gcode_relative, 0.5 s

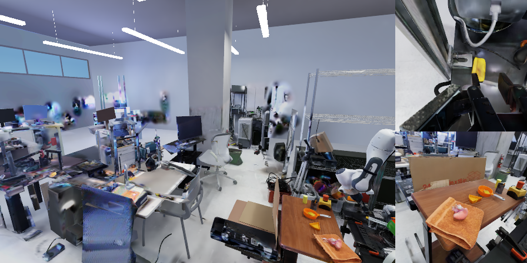R 224 -226 37, -56 -8 -83, -10 99 -4, 30. Camera 747 1379 888, 46 -86 -22, -88 -47 0

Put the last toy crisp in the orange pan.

G91 G1 X-4.1 Y-0.5 Z-7.2 A0.0 B0.0 C0.0 S29.6
